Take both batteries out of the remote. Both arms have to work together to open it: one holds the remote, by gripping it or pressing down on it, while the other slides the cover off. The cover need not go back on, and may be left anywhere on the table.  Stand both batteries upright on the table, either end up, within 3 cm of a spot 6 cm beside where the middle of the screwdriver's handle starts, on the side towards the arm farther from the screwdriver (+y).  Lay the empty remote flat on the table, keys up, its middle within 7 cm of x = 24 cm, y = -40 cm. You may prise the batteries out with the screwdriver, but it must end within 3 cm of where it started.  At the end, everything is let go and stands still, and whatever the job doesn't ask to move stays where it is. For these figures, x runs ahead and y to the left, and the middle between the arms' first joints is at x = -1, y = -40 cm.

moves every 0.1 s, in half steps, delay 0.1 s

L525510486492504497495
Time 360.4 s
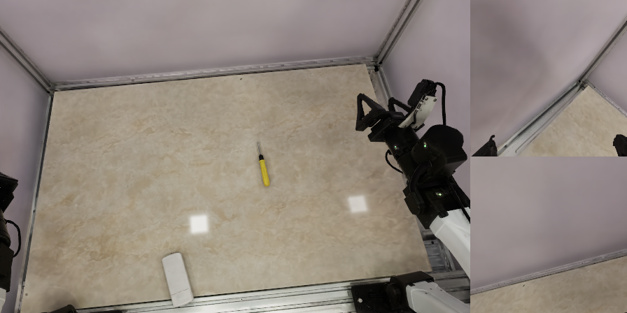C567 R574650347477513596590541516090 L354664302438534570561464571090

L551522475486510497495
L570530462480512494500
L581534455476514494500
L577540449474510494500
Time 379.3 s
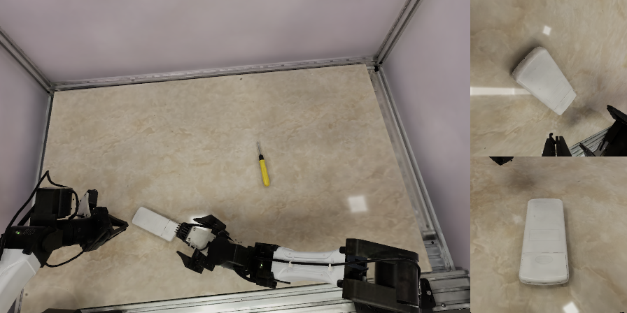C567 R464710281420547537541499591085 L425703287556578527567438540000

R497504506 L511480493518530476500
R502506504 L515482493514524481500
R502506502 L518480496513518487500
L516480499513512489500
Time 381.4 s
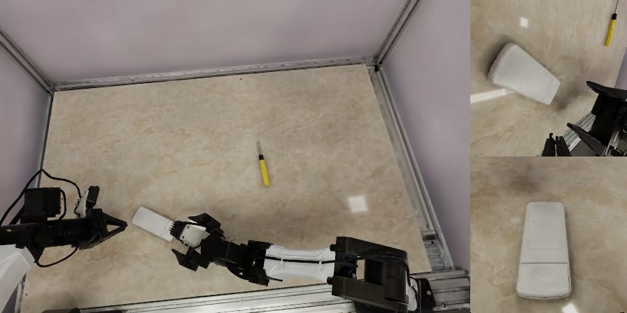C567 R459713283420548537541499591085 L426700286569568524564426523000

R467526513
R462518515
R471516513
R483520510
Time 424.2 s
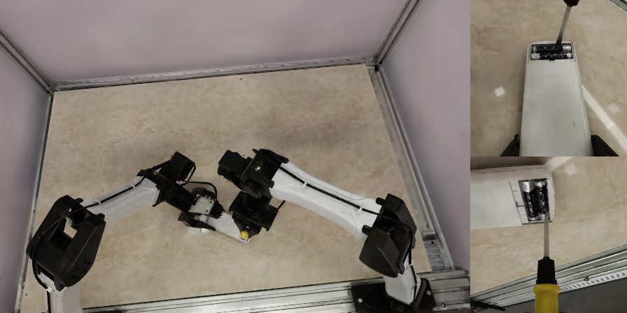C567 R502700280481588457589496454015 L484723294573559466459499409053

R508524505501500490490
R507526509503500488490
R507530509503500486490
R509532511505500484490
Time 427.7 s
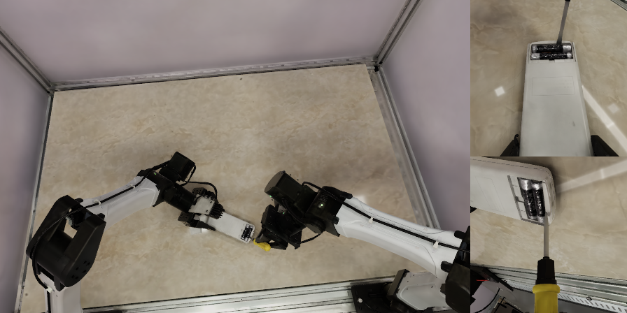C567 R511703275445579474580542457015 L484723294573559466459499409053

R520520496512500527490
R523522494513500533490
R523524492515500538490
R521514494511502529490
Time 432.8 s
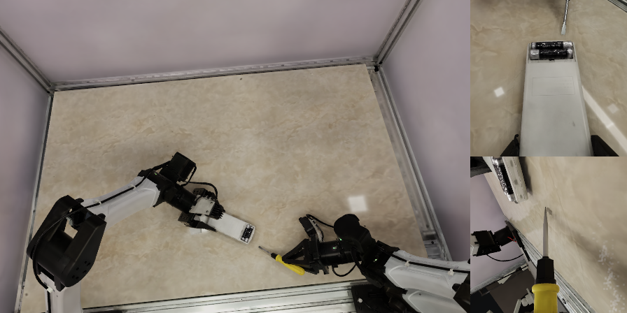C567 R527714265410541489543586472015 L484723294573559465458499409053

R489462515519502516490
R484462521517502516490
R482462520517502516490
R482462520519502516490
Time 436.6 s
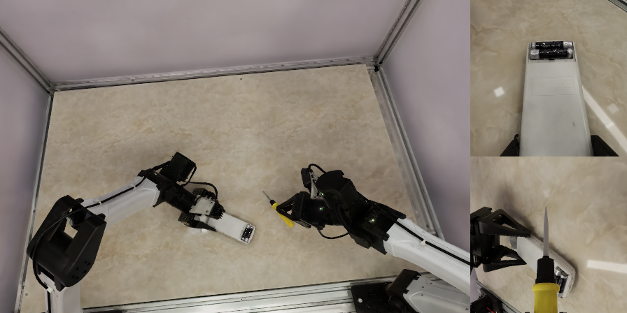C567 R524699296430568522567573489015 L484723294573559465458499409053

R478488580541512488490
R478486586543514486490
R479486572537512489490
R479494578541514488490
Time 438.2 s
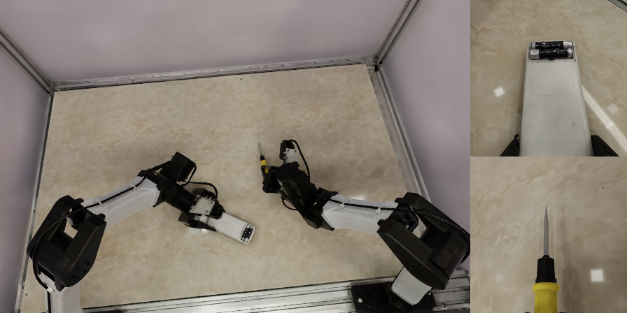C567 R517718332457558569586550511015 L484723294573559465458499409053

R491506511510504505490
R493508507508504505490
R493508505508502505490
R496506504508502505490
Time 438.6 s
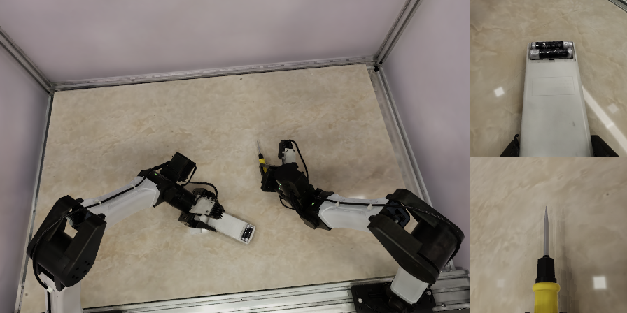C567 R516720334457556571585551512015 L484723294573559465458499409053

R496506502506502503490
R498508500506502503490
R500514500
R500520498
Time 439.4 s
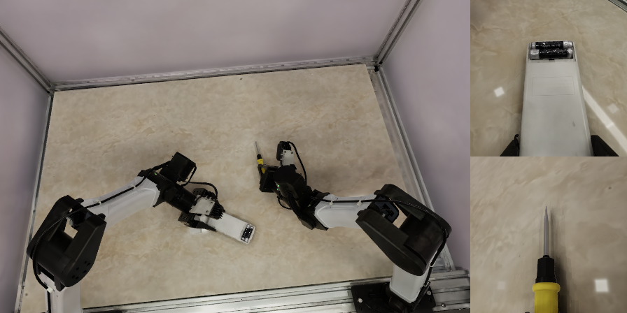C567 R515723334456554572585551513015 L484723294573559465458499409053

R505504494
R505504494
R505506494
R505508494
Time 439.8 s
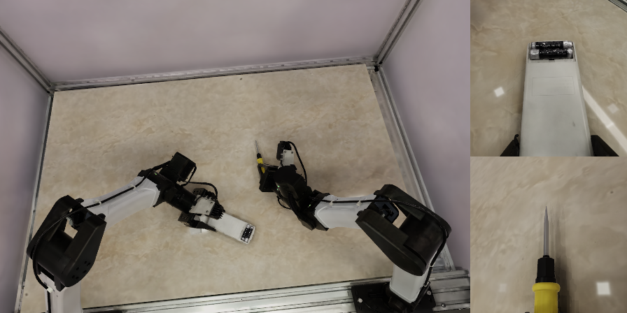C567 R515722335456553573584552513015 L484723294573559465458499409053

R502506496
R502504498
hold
R500500500500500500526
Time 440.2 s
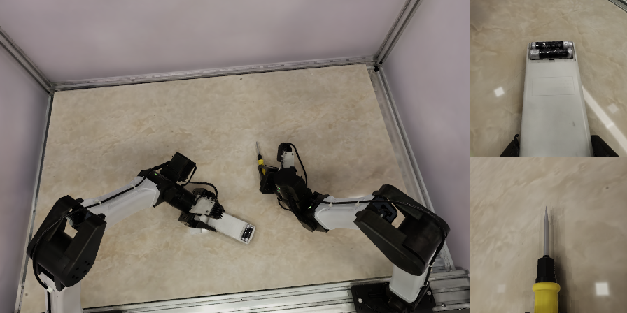C567 R516723334457553573585551513015 L484723294573559465458499409053

R500500500498500500526
R500502498498500500523
R506512497494500495500
R508512497494500495500
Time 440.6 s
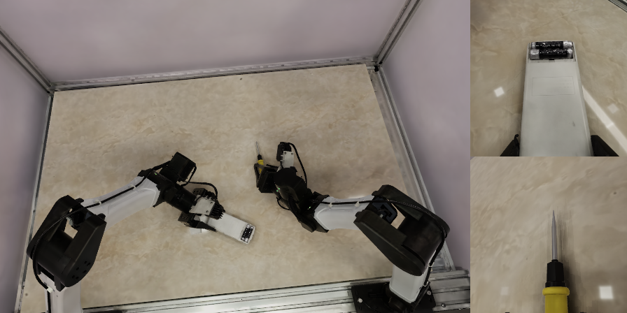C567 R515722334455551574584553514038 L484723294573559465458499409053

R508512497494502495500
R506512497494500495500
R506512497494500495500
R506510497494500495500
R506510497
R504510496
R505510494
R505510494
R505510494
R502508496
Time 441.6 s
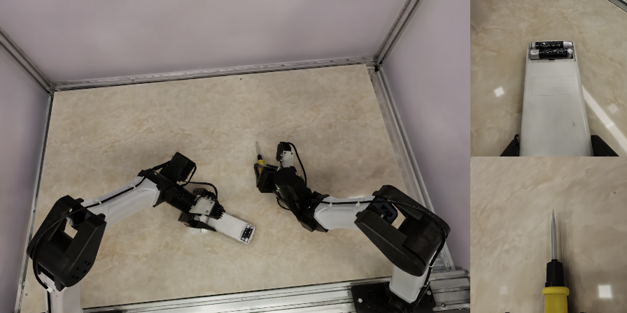C567 R515722334456551573584552514038 L484723294573559465458499409053

R502506496
R502506496
R500506496
R502506498
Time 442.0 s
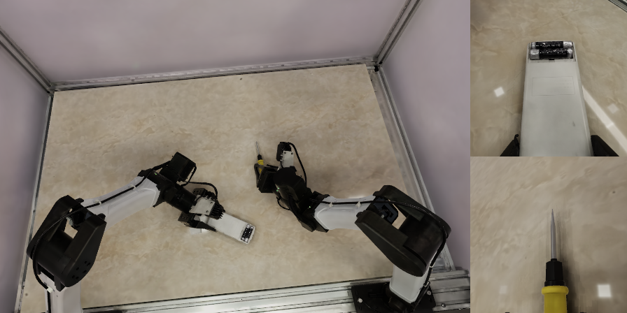C567 R515722334456552573584552514038 L484723294573559465458499409053

R502506498
R502506498
R502506498
R502506498
R502506498
R502506498
R500476500
R500446500
R498420500
R492398503
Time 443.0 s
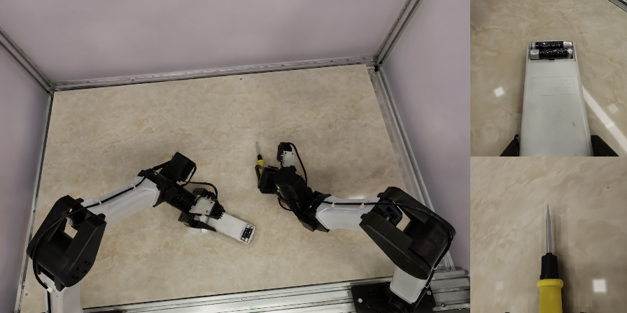C567 R516722332458557571586549512038 L484723294573559465458499409053

R476396496493504507500
R459394490485506513500
R452402479477508514500
R447418463469506511500
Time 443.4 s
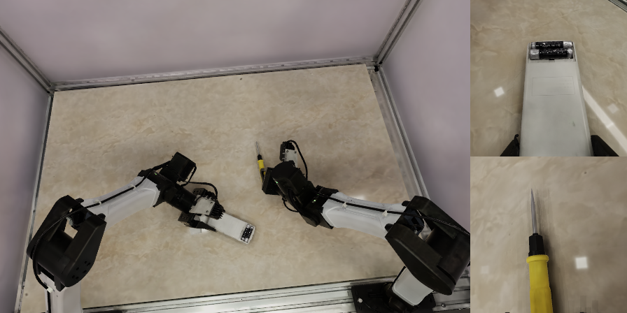C567 R519718328464569563590543504038 L484723294573559465458499409053

R450434453463508509500
R454440450461508508500
R452442451461510508500
R453448449459510508500
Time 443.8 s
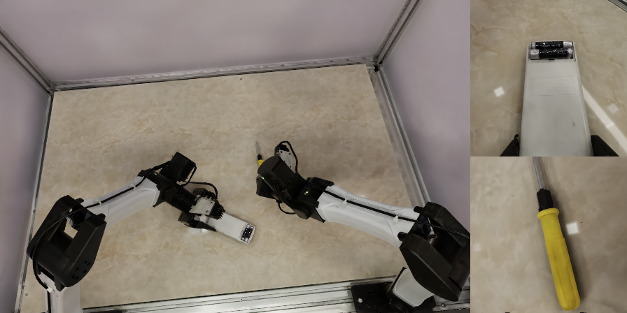C567 R516715319470584545592537491038 L484723294573559465458499409053

R451454449457508508500
R451466447455508506500
R453474443453508504500
R451474443453508504500
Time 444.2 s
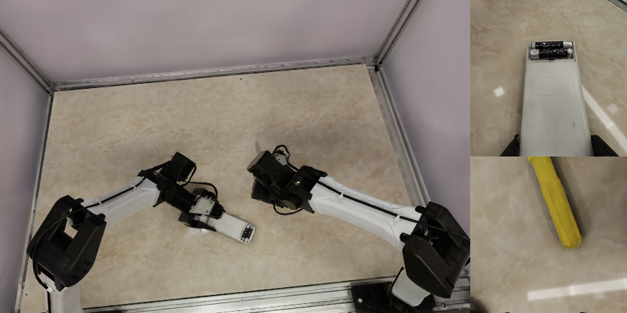C567 R514711310476594523593529478038 L484723294573559465458499409053

R447472443455508504500
R447472443455506504500
R447472443455506504500
R447474441453506504500
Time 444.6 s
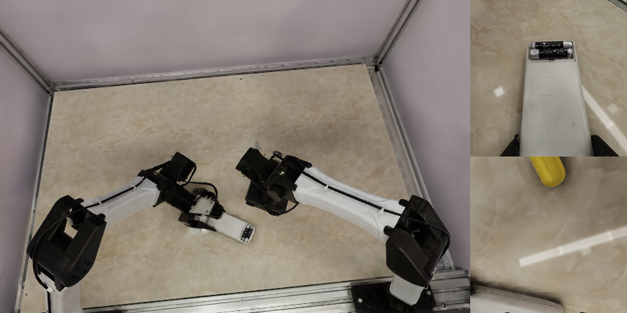C567 R512710301483599498593516467038 L484723294573559465458499409053

R447474441453508506500
R447476441453508506500
R454478460469506507500
R455484466473504510490
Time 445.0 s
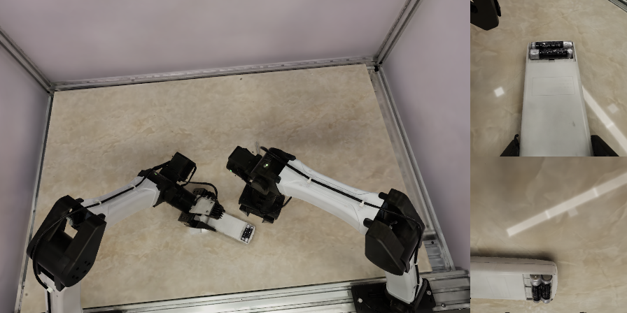C567 R509710292487596474592501461038 L484723294573559465458499409053

R454490472477502512490
R453488484485502515493
R452498494496500520500
R456504502506500525500
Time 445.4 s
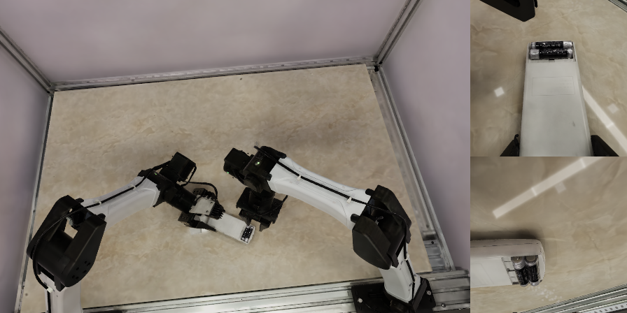C567 R508710286490591460591492459029 L484723294573559465458499409053

R455506506512500527500
R455508510516500528500
R448498519519500532500
R444490523521498536500
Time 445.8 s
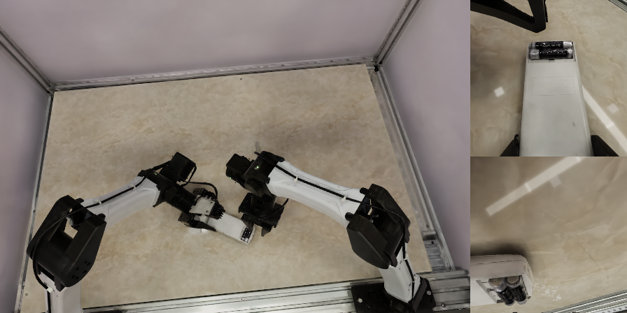C567 R510715284491590457591490459029 L484723294573559465458499409053

R443486525523498536500
R445480525521498536500
R445474525521498534500
R445470525519498532500
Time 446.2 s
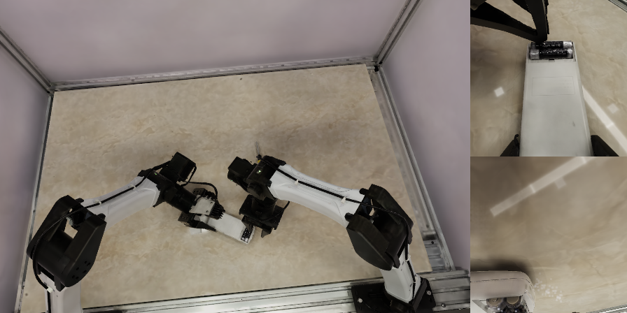C567 R510718284488590458591493459029 L484723294573559465458499409053

R447468525517498530500
R450468523517498528500
R450468521517498528500
R452470522516498526500
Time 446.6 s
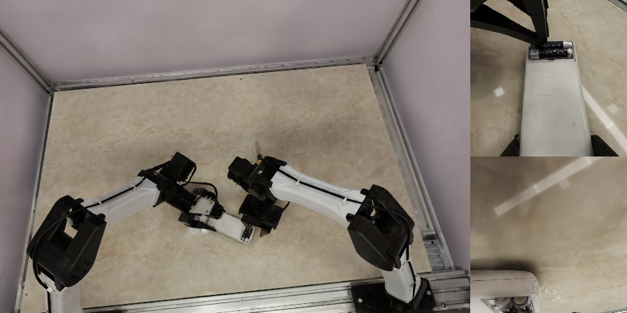C567 R508718284485590460591496459029 L484723294573559465458499409053

R460478516512498521500
R471490513509500515500
R481500512505500509500
R489502509
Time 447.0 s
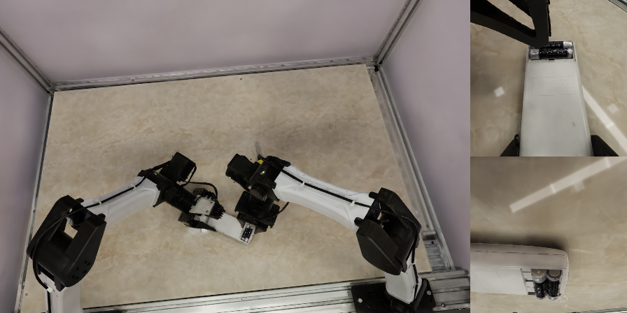C567 R504714286478591465591507460029 L484723294573559465458499409053

R496502504
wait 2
R504512496496500496500
R507522493495500493500
R507524493495500491500
R507530493495500491500
R509536491493500489500
R509536493493500489500
R511540493493500487500
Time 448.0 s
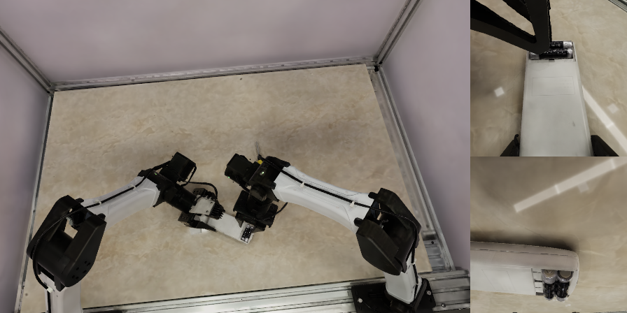C567 R503715286477591465591508460029 L484723294573559465458499409053

R511542493493500487500
R511542493493500489500
R511542493493500487500
R511538493493500489500
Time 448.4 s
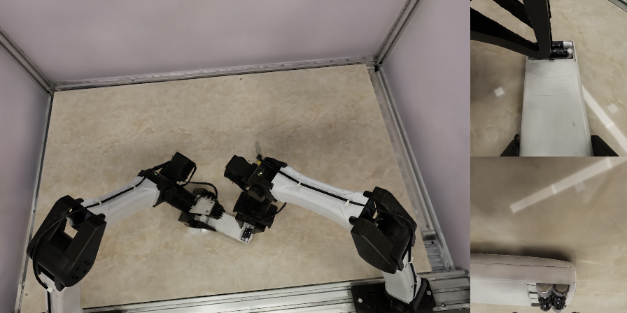C567 R503717286478591464591506460029 L484723294573559465458499409053

R511534495495500489500
R511528495495500491500
R509526495495500491500
R509526495495500491500
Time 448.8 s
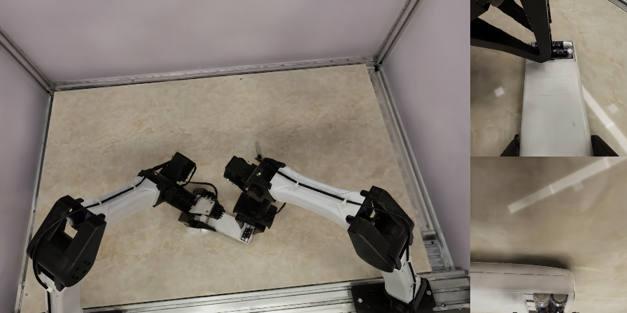C567 R504718286479591463591505460029 L484723294573559465458499409053

R509526495495500491500
R508522497497500494500
R506514497
R506512497
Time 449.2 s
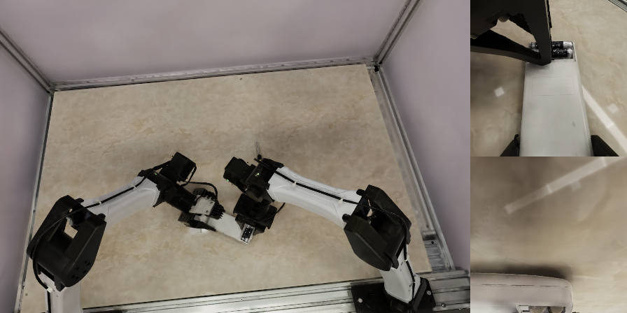C567 R504720286481590462592503460029 L484723294573559465458499409053

R506512499
R506512499
R506512497
R506512499
R506510499
R506510499
R506510499
R506510497
R506510499
R506510499498500496492
R506510499498500496492
R508510497498500496495
R510510497499500494500
R510510497499500494500
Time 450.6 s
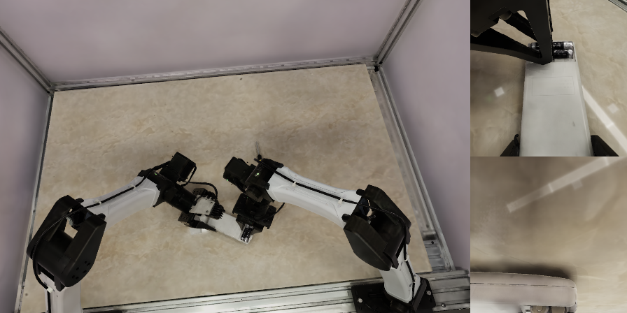C567 R503720286480590462591504460022 L484723294573559465458499409053

R510510497499500494500
R510510497499500494500
R510510497499500494500
R510510497499500494500
R510510497499500494500
R510510497499500494493
R510510497499500494493
R510510497499500494495
R506506499
R508506499
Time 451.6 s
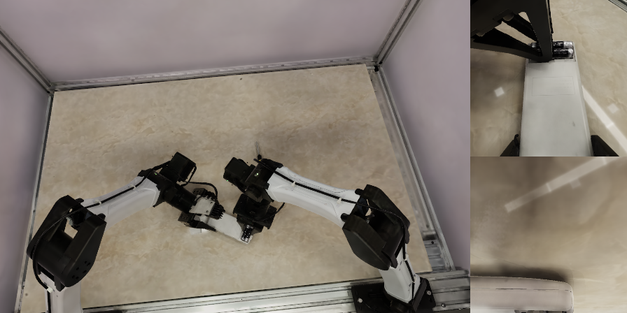C567 R504720285480590461591502460019 L484723294573559465458499409053

R508506499
R506506499500500496507
R506506499
R508506499
R508506499
R506506499
R506506501
R506506499
R506506499
R506504499
R506504499
R506504499
R506504499
R506504499
R504490500502500500500
R500476500506500505500
R498462502507500507500
R496450502509500511500
R496450504509500511500
R496450504509500509500
R494452503509500509500
R494452503509500509500
R494452503509500511500
R494452503509500511500
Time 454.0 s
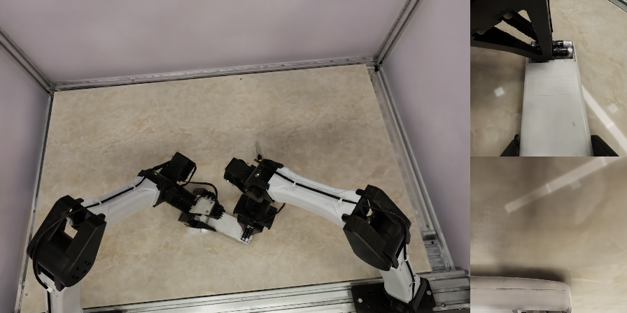C567 R504720285481590462592503460019 L484723294573559465458499409053

R494454503507500511500
R493460505505500509500
R496474504503500506500
R498490502
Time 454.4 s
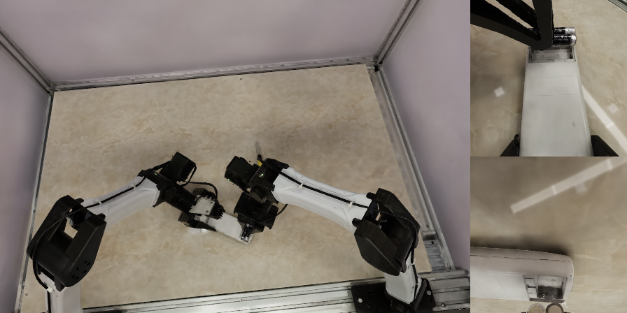C567 R504715285478591465592507460019 L484723294573559465458499409053

R498498502
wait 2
R498498502
R498498502
R498500502
R496500504
R496500504
R496500502
R498500502
hold
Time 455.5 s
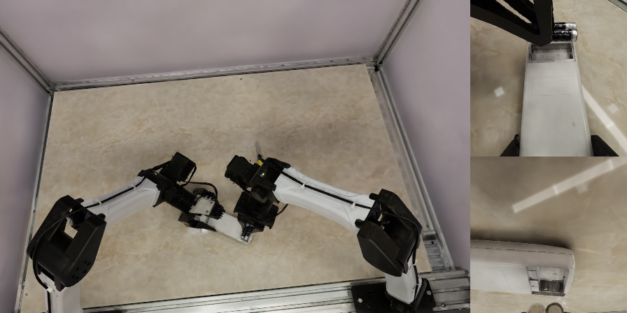C567 R504714286477591466592508460019 L484723294573559465458499409053

hold
R497474516509500507500
R495446530521500514500
R496448542535494511500
R495454552549488509500
R495474558558484503500
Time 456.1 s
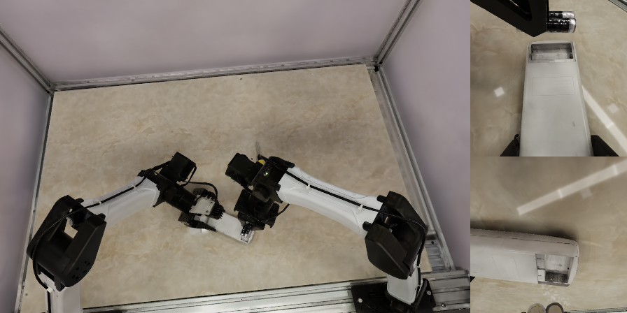C567 R504710288475592471592513462019 L484723294573559465458499409053

R496494562560482500500
R492502560562478498500
R495504558562478498500
R499504558565478496500
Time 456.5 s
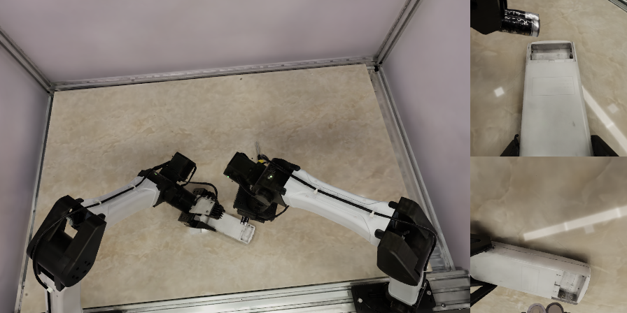C567 R503708294476597492594521473019 L484723294573559465458499409053

R498502560565478496500
R496500564567478496500
R492498566566478498500
R492494566568478498500
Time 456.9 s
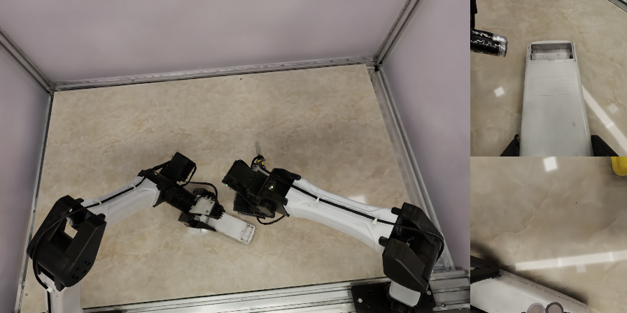C567 R503710300479597514597523489019 L484723294573559465458499409053

R490492567568480498500
R488486567570480501500
R488484569570480501500
R488480569572480501500
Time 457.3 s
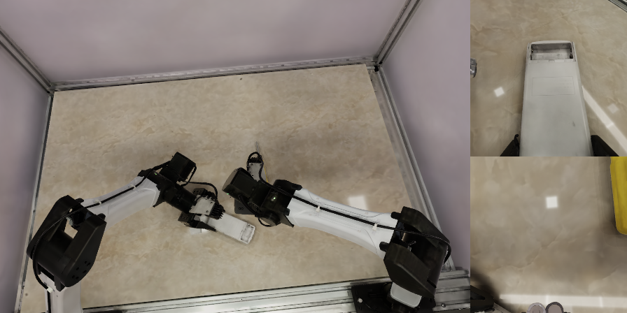C567 R504712307479591535598521505019 L484723294573559465458499409053

R485476571572480503500
R483472571574480503500
R481468571574480505500
R479464570574482505500
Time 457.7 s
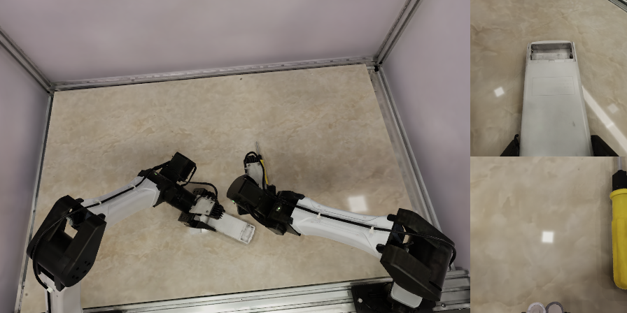C567 R504714314476580554597515521019 L484723294573559465458499409053

R480458568574482505500
R482458569574484505500
R486464565574484505500
R491480557562490504500
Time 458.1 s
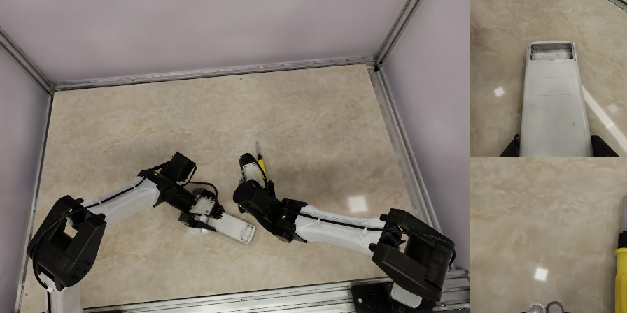C567 R502712321468563571593507536019 L484723294573559465458499409053

R494496548550494503500
R500506538536500503500
R505508529526502506500
R508510521518506506500
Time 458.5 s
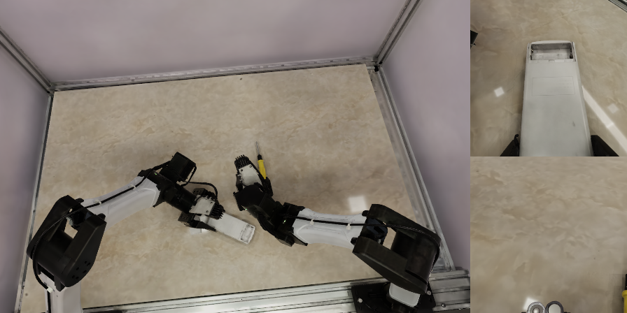C567 R499714325462549578590499544019 L484723294573559465458499409053

R511508515514506505500
R513512513512506503500
R515516511510508503500
R517524510508508503500
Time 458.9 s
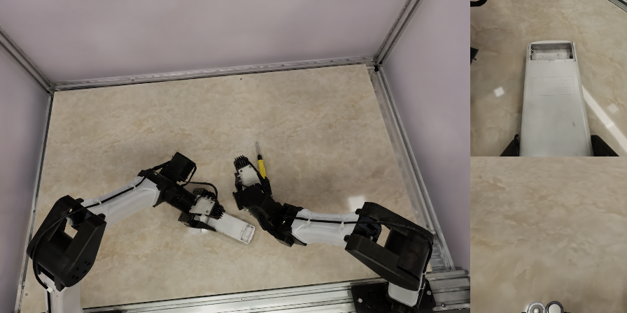C567 R498714326461546580590499545019 L484723294573559465458499409053

R517528510508508501500
R517524510508508501500
R517516510508508503500
R517508510508508503500
